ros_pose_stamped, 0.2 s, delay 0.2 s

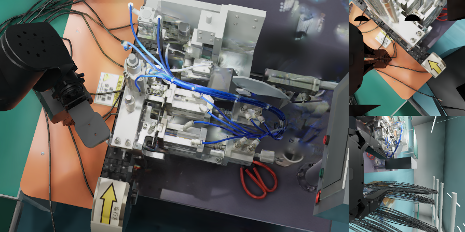R 271 -235 224, 96 13 -25, 13 -99 0, 108. L 359 361 15, 4 5 -100, -85 53 0, 0. Camera 164 41 1114, 25 13 -96, 46 -89 0
right_pose: {position: {x: 0.2709, y: -0.2351, z: 0.2237}, orientation: {x: -0.789, y: -0.054, z: -0.611, w: 0.040}}
right_gripper: {position: 0.1078}
left_pose: {position: {x: 0.3587, y: 0.3608, z: 0.0154}, orientation: {x: -0.487, y: 0.873, z: 0.014, w: 0.028}}
left_gripper: {position: 0.0000}

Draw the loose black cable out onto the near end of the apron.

left_pose: {position: {x: 0.3546, y: 0.3602, z: 0.0499}, orientation: {x: -0.541, y: 0.841, z: 0.012, w: 0.023}}
